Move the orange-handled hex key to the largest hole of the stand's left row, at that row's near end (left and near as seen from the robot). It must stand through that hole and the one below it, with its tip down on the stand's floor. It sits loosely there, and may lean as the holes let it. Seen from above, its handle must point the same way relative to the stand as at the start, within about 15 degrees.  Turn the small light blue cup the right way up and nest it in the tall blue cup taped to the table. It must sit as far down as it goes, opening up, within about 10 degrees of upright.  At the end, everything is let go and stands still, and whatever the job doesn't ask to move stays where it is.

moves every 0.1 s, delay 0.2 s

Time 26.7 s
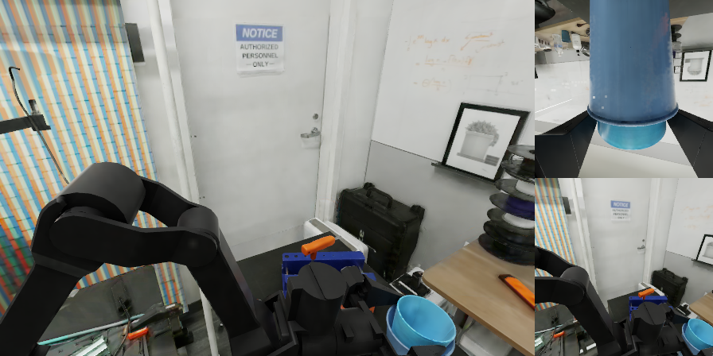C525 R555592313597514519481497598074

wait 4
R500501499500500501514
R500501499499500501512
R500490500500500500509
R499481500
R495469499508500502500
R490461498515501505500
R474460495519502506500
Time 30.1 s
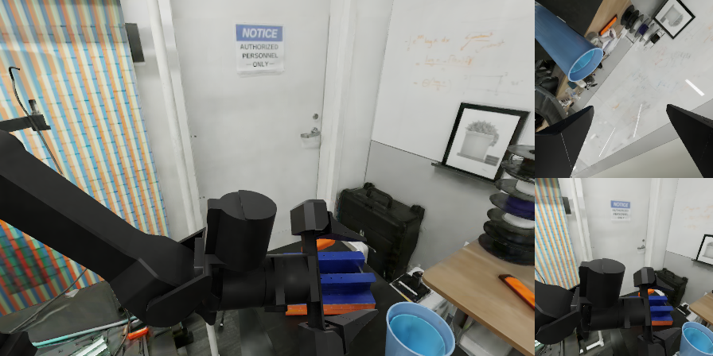C525 R531569314594522526498426568085

R493511513522501510500
R493510512523501510500
R493511512524502511500
R493511513525502512500
R492511514525502512500
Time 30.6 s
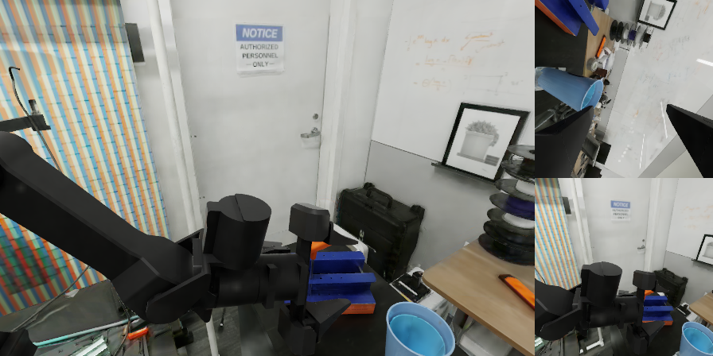C525 R528574320591526532514407535085

R491512513524502513500
R490512513524503513500
R490511513525503514500
R490512513524503514500
R491510512524503514500
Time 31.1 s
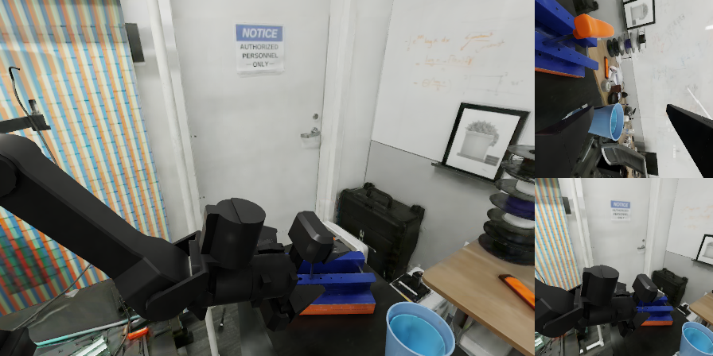C525 R523579327587530539535407494085

R490511512523504515500
R490511512523504515500
R490511512522504515500
R490510511521504515500
R490509510520504514500
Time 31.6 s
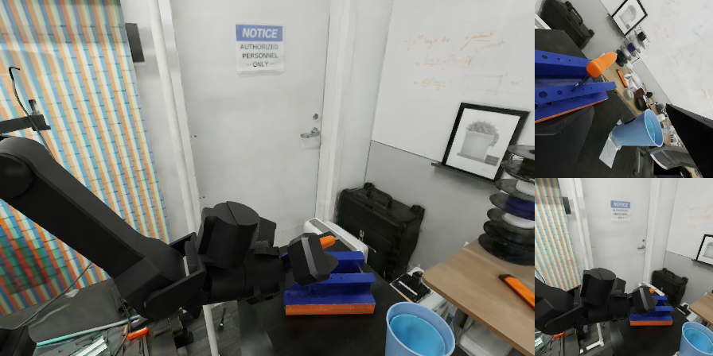C525 R518585332582535545554428456085

R490509510519505514500
R490509510518504514500
R492509508516504513500
R492508507515504512500
R492507508514504512500
